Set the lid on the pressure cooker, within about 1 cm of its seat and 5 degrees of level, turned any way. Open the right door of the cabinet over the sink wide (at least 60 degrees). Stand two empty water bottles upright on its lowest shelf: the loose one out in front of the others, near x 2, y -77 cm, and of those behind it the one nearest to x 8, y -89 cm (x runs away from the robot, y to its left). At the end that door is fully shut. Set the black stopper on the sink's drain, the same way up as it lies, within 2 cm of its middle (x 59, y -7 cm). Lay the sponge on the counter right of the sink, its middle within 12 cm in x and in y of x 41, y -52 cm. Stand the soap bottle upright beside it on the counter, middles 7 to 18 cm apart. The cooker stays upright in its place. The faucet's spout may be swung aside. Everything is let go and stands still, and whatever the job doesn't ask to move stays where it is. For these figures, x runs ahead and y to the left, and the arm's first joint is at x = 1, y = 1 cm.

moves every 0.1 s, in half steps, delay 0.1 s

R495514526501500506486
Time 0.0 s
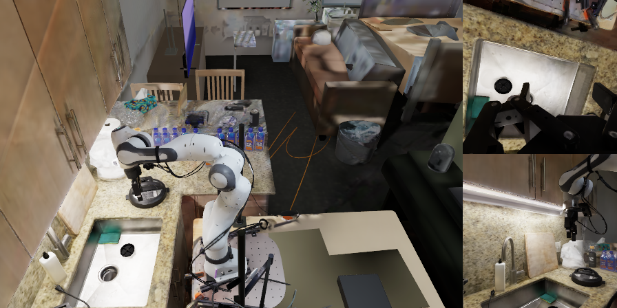C539 R388784522516596477525474407079e490717500

R492528554502502511486
R492528554502502511488
R493536570503500512500
R493540577505500514500
R489546589507500518500
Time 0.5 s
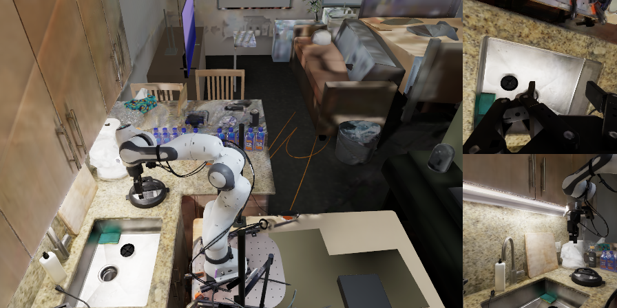C539 R387788529511597477524475406065e490717500

R491538568505500514500
R492538571505498514500
R489540574506498515500
R488544586507498518500
R493538570506498515500
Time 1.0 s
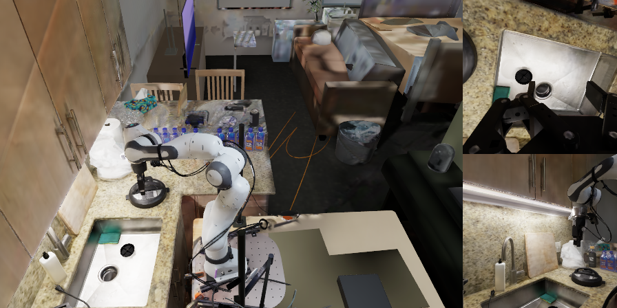C539 R385794542502598478525478405065e489717501

R493538572506500515500
R491540576506500515500
R488544586507500518500
R492536567505498514500
R490538567504500515500
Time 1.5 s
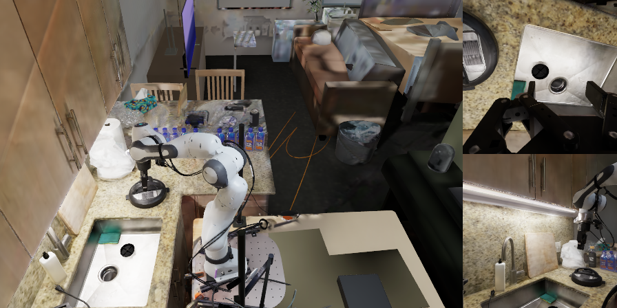C539 R383801556493598481525484405065e487717503

R485538571502500517500
R480542580503500520500
R485534564501500516500
R485538566504500515500
R482538571502500517500
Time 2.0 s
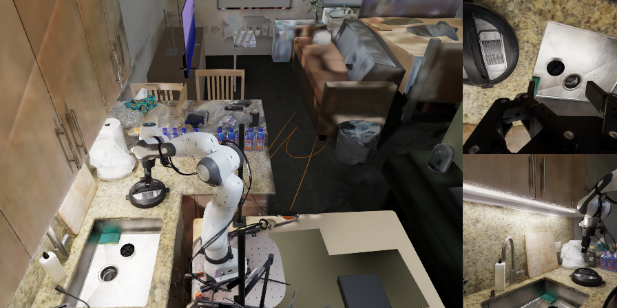C539 R382807568485597483525487404065e483717505

R479542582504500521500
R484534565504500515500
R483534570505500514500
R478534573505500516500
R473536587506500519500
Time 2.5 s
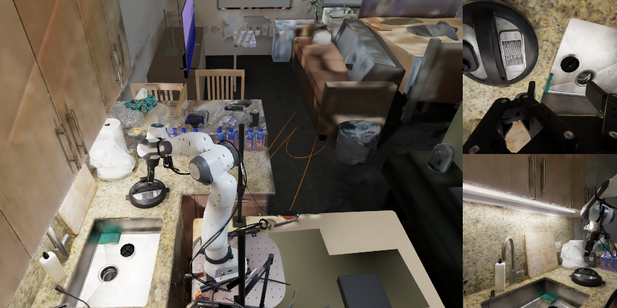C539 R381814580475596484525491404065e476717506

R479528574505500514500
R480530580507500510500
R476530579509500512500
R475530581508500513500
R480530577509500512500
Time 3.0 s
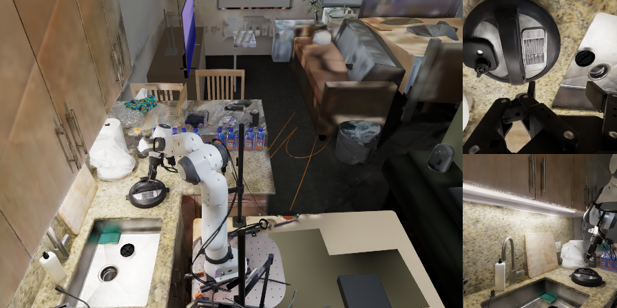C539 R379820591466593485524493403065e464718508

R486522562508498506500
R489518554508498506500
R488512546506498505500
R488508543505498506500
R491506538504498505500
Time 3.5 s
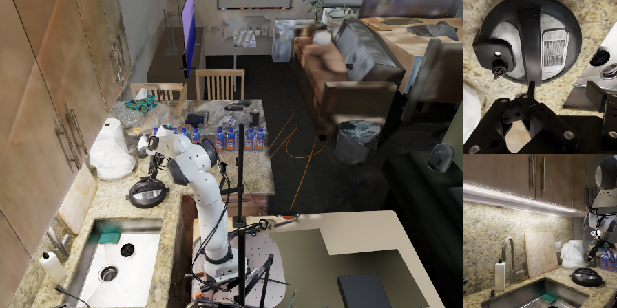C539 R377825600461591488523497403065e453720509

R492506534504498505500
R491504528501498506500
R491504526501498506500
R489504524501498506500
R490502517
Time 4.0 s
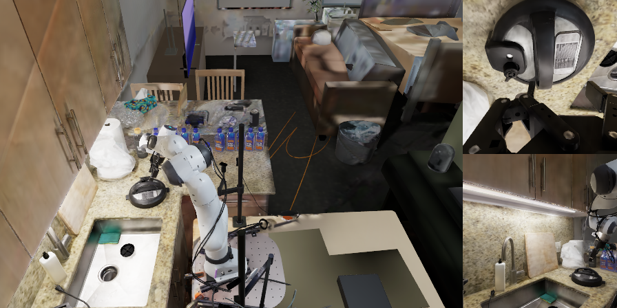C539 R377827605459591490522499403065e449722510

R490500513
R490496507
R492494504
R490492503499496504500
R492492501499496504500
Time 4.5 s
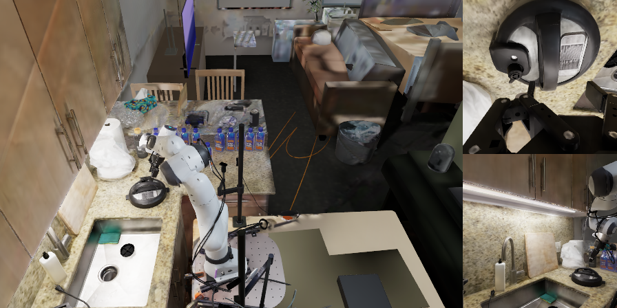C539 R376828606459591491522500402065e447723511

R493494502
R496496502
hold
hold
hold
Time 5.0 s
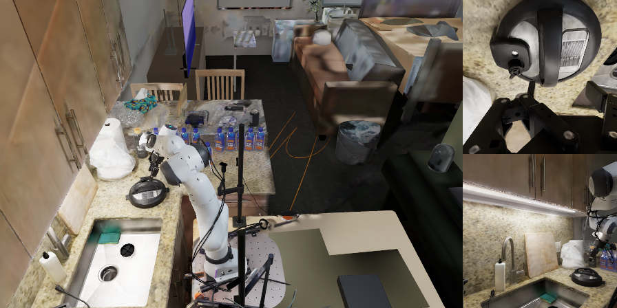C539 R375827607457590490524500403065e446723512

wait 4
R487524500500498500500
R474548501
R464568501500494500500
R463578502501494496500
R470568507501496496500
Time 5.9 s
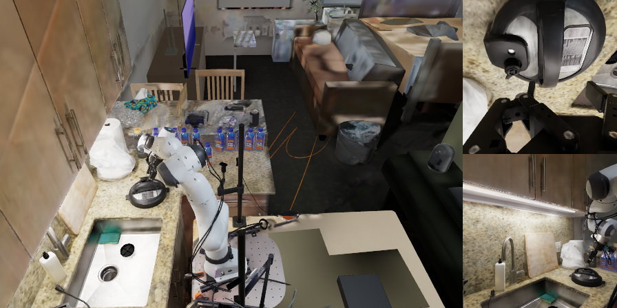C539 R372832605456589488525499403065e442725512

R476558509
R480544510
R483534510
R488520509
R491516508
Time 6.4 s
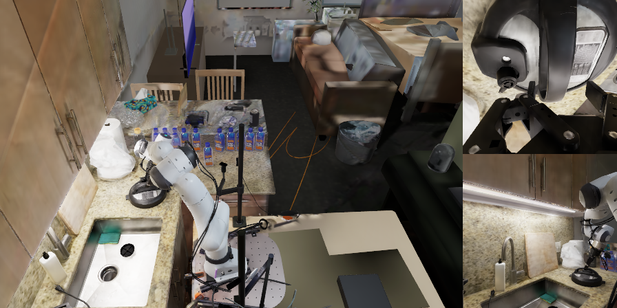C539 R367842605458590486527498404065e434730515

R491514508
R492516507
R492518507
R492520507
R491518508506500499500
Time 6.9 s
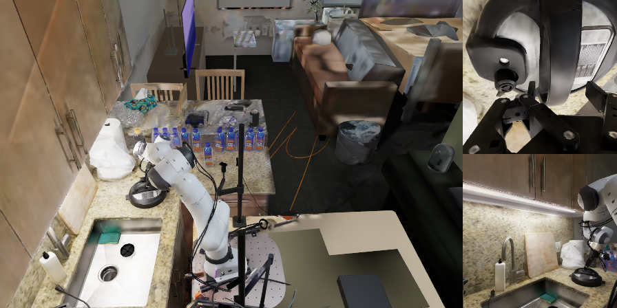C539 R366845605458589485527497404065e432732515

R493514510506502499500
R497508510506502499500
R499504512507502500460
R500500513507502500460
R502500511507502500460
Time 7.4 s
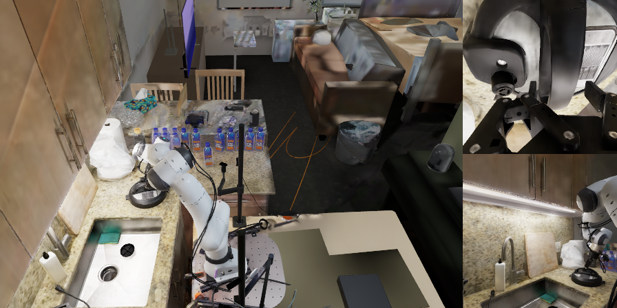C539 R365847604458589485528497404059e431733516

R500500510506502499460
R501500506506502499460
R502500501503502500463
R502500501501502498471
R503500500501502498472
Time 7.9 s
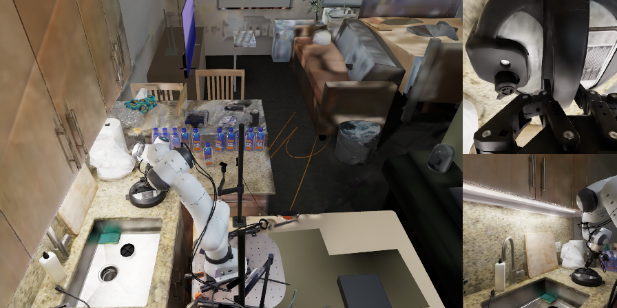C539 R364847606458590487528499404029e431733516

R503500500501502498472
R503500500501502498472
hold
R504500498
R504500498
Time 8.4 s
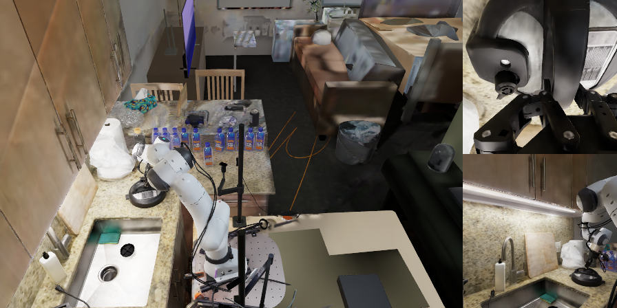C539 R364847606458590488527500404029e431733516

R504500498
R504500498
R504500498
R504500498
R504500498
R502500497
R504500495
R504500495
R504500495
R502500497
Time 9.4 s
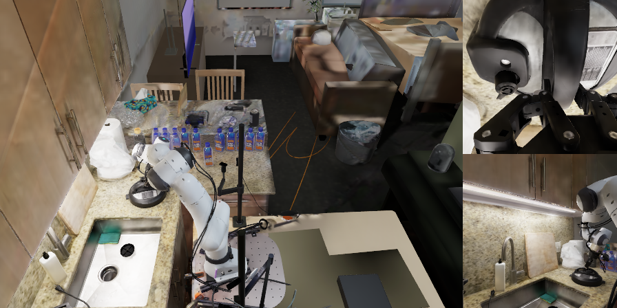C539 R364847606458590489526500404029e431733516

R502500497
R502500497
R502500497
R502500497
R501500496
R501500496
R501500496
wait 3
R500472497
R500446497
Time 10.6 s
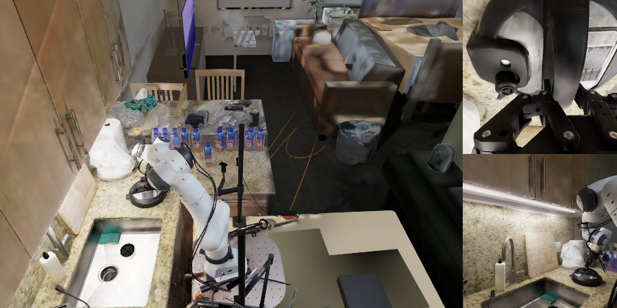C539 R365847606459590489526500404029e431732515

R495420484
R483396472
R469388452500502510490
R459388432500504513490
R456396425500506513490
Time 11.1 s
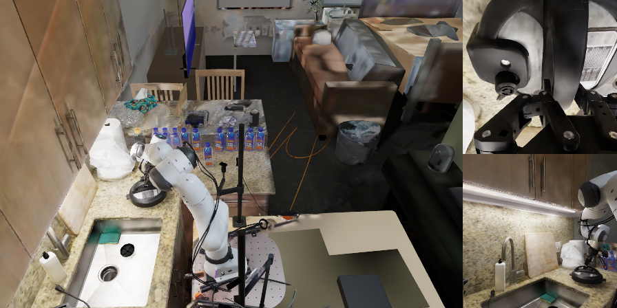C539 R366841601463592488527498404029e435729512

R457406420502508514490
R457410423505508514490
R457412423505508514490
R463418442505508514490
R462416444504508515490
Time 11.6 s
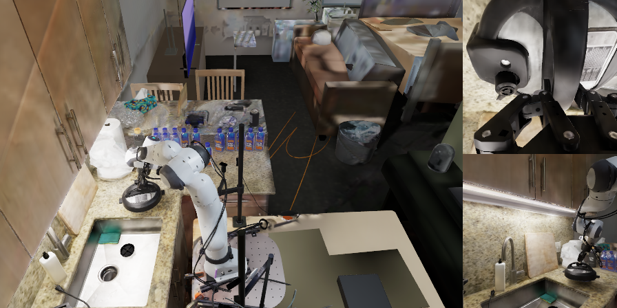C539 R361833584464592488524497403029e448721506

R462414444504508515490
R457412438504508515490
R458416449505508516490
R455412444505508516490
R453410442505508516490
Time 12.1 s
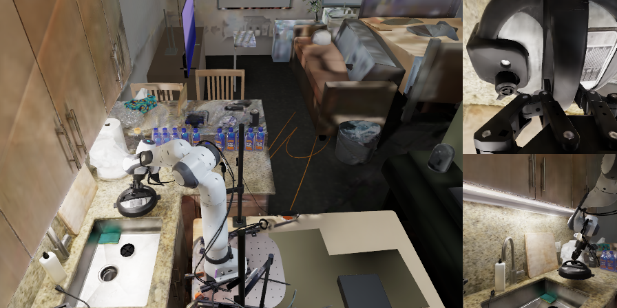C539 R358828571464593489522496402029e460718505

R451408436505510516490
R456412449505508516490
R456412445504508515490
R458412443504510515490
R457410438504512515490
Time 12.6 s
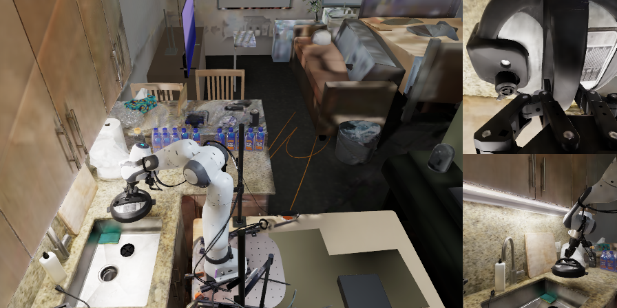C539 R354822557463593490519497402029e470717504

R462416451504510515490
R464416448504510515490
R468416446504512515490
R469414442505514514490
R470418453505512514490
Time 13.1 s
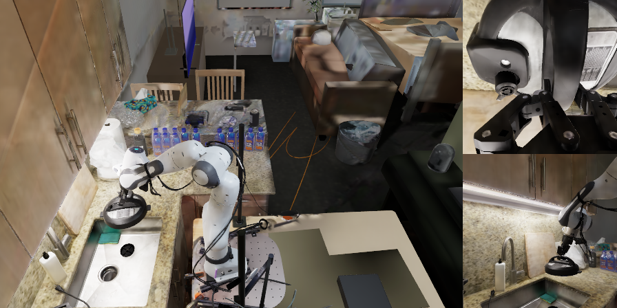C539 R351817542463592491516497401029e476716503

R473418450504512515490
R475418446504512515490
R476418439505514514490
R476422452505512514490
R478422446505514514490
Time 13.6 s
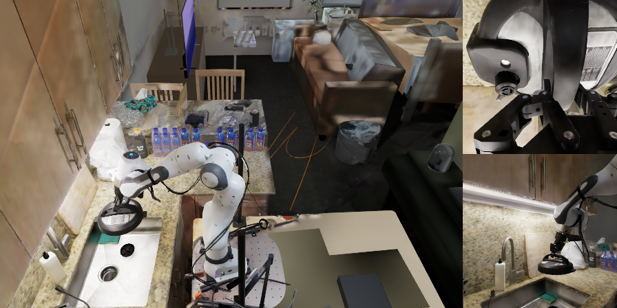C539 R349811528462592494511498401029e482716500

R480422443504514515490
R482420437503516512490
R483426450502514514490
R485426446503514512490
R489426442503514512490
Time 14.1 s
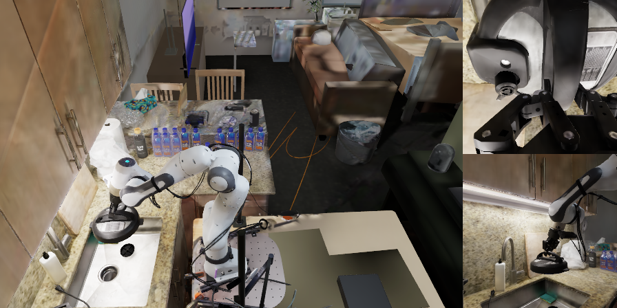C539 R349806514461592497505499400029e488717497

R490424433502516511490
R491428446502514511490
R494428441503514510490
R498430439501516508490
R501428431501516508490
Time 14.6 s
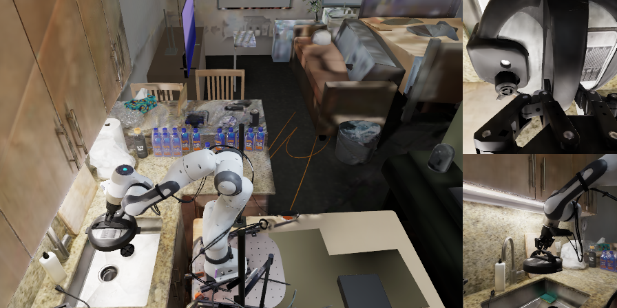C539 R350802500460591500499499400029e492717494

R500432443501514508490
R500432440501514508490
R501430438502516507490
R501430428502516507490
R497432440502514507490
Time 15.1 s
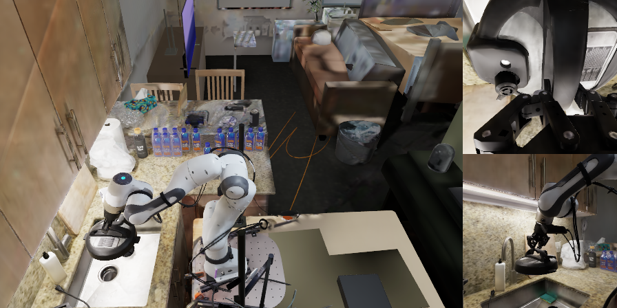C539 R353799486460591503491500400029e497718491

R494430435501514508490
R493428432501516508490
R492426424501516508490
R489428434502514507490
R485428429501512506490
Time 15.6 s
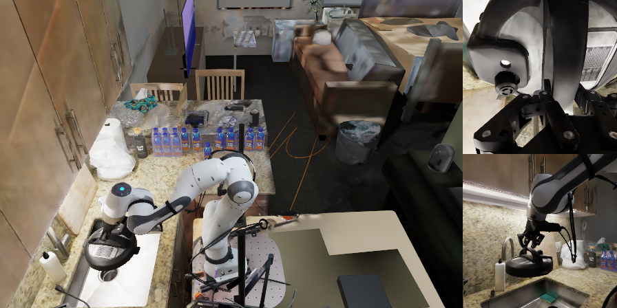C539 R357796472459591507484500401029e500719487

R483428425501514506490
R481428416500514507490
R478432426500512507490
R475436419499510504490
R472438417499510504490
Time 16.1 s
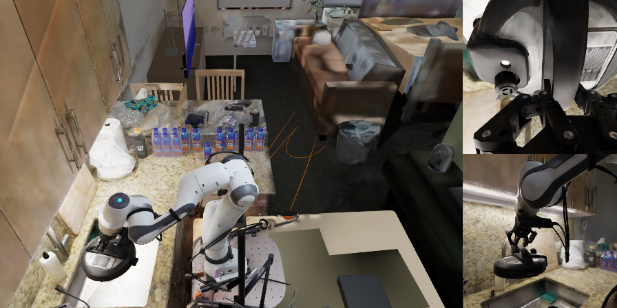C539 R360793458459591510477501403029e501720484

R468440406499512504490
R467444418499510504490
R463448412498508503490
R459450407498508503490
R457450398496508502490
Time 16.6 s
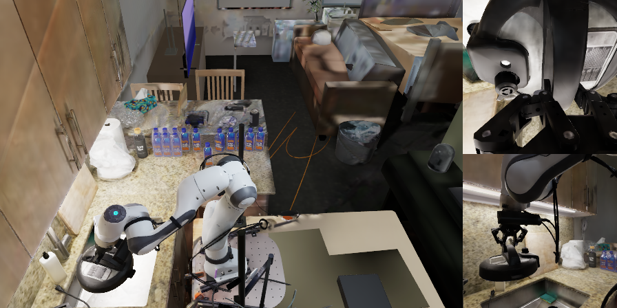C539 R360790444459590513472501404029e498719482

R459452412497506500490
R454454408497504500490
R449458404
R443460395496504502490
R448460409494504501490
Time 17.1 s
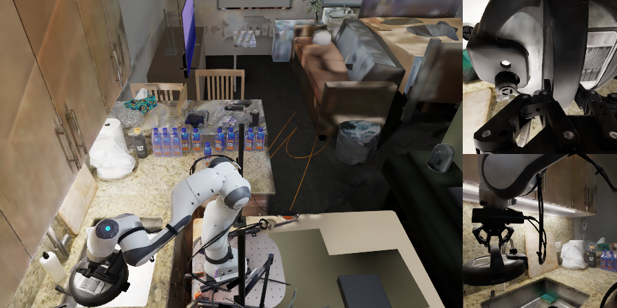C539 R358790430459590516470503405029e490718479

R446464405493504500490
R443464405493504500490
R442464407494502501490
R445464409493502500490
R451462431493502500490
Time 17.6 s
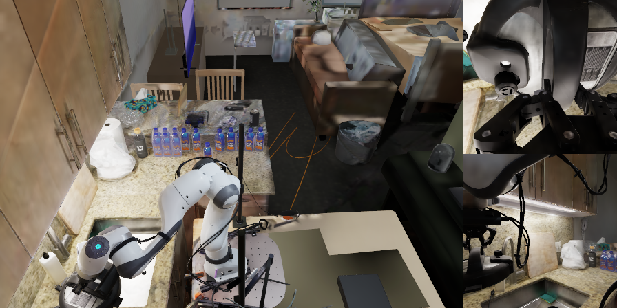C539 R354791416458589517469503405029e478717477

R454460441491502498490
R457458450493502500490
R459456454493502500490
R462456457493502500490
R466458459493502500490
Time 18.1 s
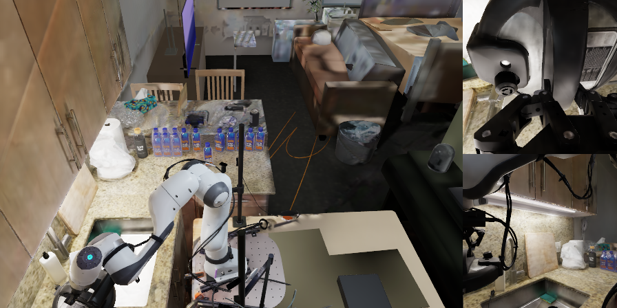C539 R351792408458589516469503405029e468717477

R466458462493502500490
R468458463493504500490
R469458464493504500490
R471458466493502500490
R473458472493502500490
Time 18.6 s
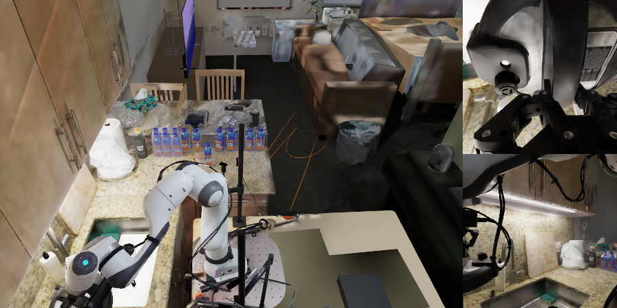C539 R349792404458589517468503405029e462718477

R475458476493502500490
R478456483493502500490
R479456484493502500490
R479456484494502501490
R479456484494502501490
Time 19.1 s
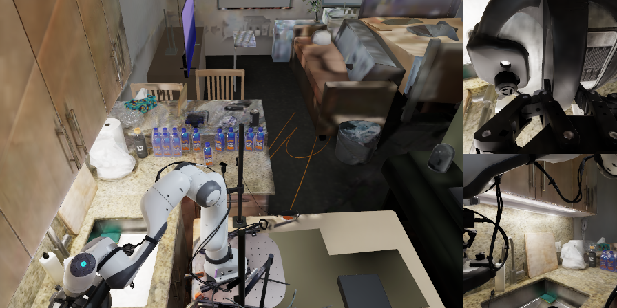C539 R349792402459590516468502405029e460718477

R479458484494502501490
R481464486
R486474489
R492484494
R497494498
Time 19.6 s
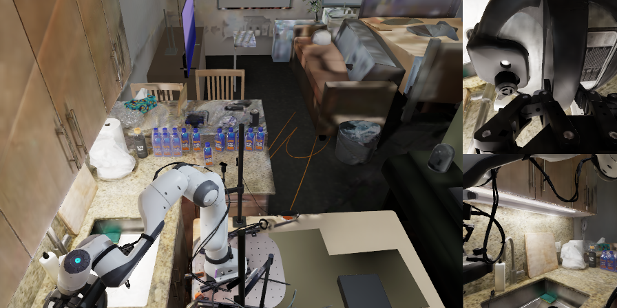C539 R346787401459590515467500406029e458719477

hold
R503502502
R502502504
R502502504
R501502506
R501502506
R502502504
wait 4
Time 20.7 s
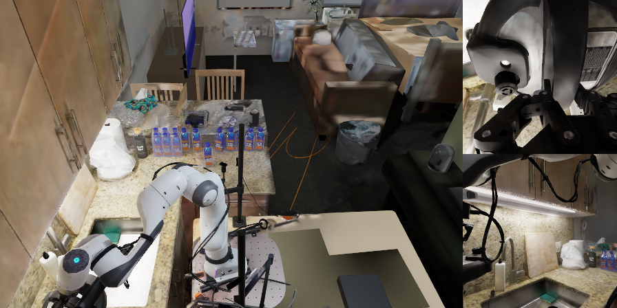C539 R346787400459590514467500406029e457719477

hold
R500496503
R499496502
R490502480496500502490
R481508456492500501490
R470514430488500503490
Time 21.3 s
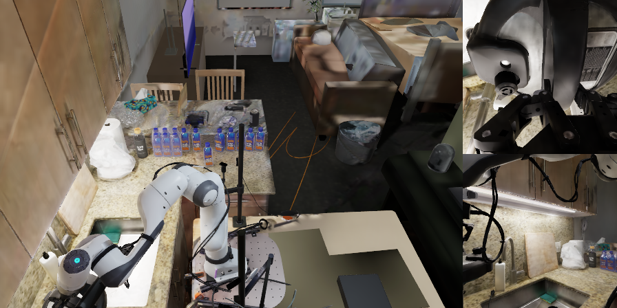C539 R346787400458590515467500406029e457719477

R461522408483498500490
R458528399481498498490
R455532399480498497490
R461536418484500495490
R470540437486500495490
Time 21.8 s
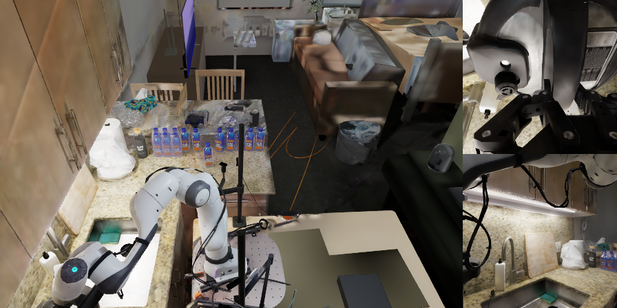C539 R342789390455589510467494406029e449721476

R478542453491500496490
R482540461492500497490
R481532458494500498490
R482522451494500498490
R482522451497500498490
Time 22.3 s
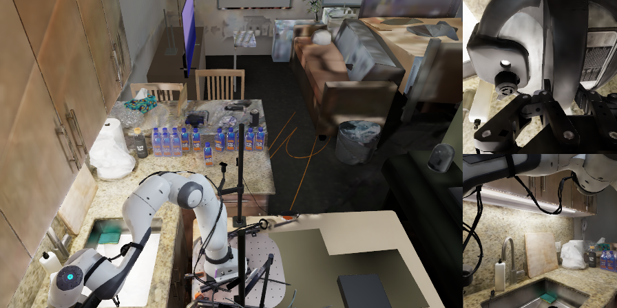C539 R340795385456590508468492406029e442724475

R482526454501500496490
R485532464505502494490
R489536472509502492490
R492536477507504490490
R493536480506504492490
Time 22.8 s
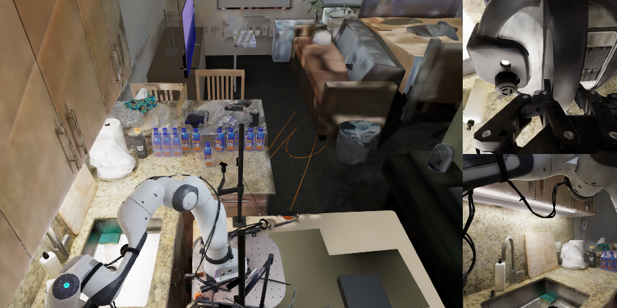C539 R338797381456590509468494405029e437727473

R495538484508502493490
R495540484508502493490
R498540483508502493490
R499540484506502492490
R499540484503502492490
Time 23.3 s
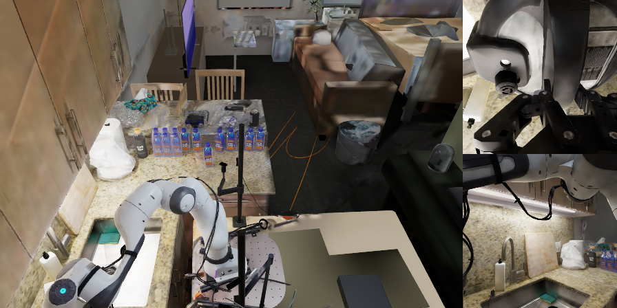C539 R337798381457589512468497405029e435729471

R501542486503502492490
R501542486503502492490
R501542486503502492490
R501542486503502492490
R500542487500502493490
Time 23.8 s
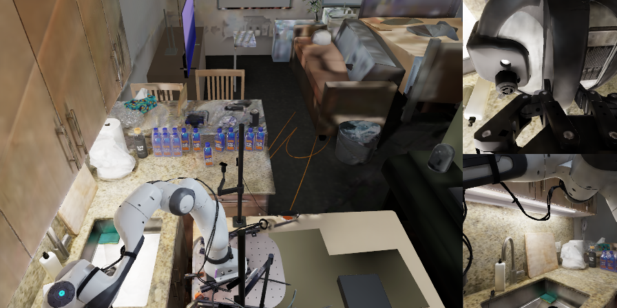C539 R337798381457589514468499405029e435730470

R501542488499502492490
R501542488498502493490
R502542487498500493490
R502540487498500493490
R502540487498500493490
